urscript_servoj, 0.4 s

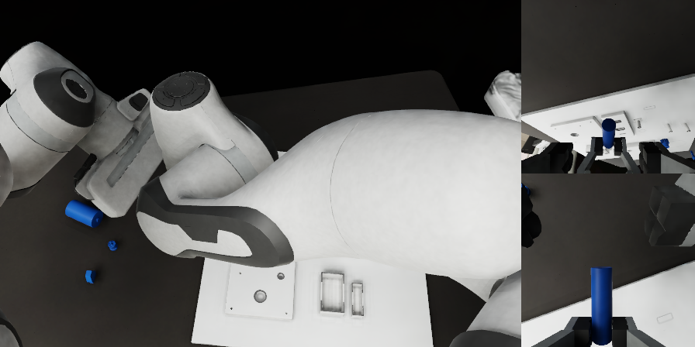R joints 14 18 15 -118 -7 135 23, 521 33 88, 1 0 -100, 82 -58 1, 13. L joints 4 26 -10 -103 -35 101 0, 556 88 117, -40 -58 -71, 82 -57 0, 49. Camera 143 7 765, 53 -9 -85, -18 -98 0
servoj([0.2449, 0.3158, 0.2569, -2.0535, -0.1241, 2.3633, 0.4096]) # right
rq_move(211) # right
servoj([0.0658, 0.4562, -0.1665, -1.7892, -0.6066, 1.7616, -0.0022]) # left
rq_move(96) # left

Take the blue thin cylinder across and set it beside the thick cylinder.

servoj([0.2444, 0.3121, 0.2572, -2.0601, -0.1222, 2.3659, 0.4100]) # right
rq_move(255) # right
servoj([0.0658, 0.4595, -0.1665, -1.7842, -0.6066, 1.7616, -0.0022]) # left
rq_move(92) # left
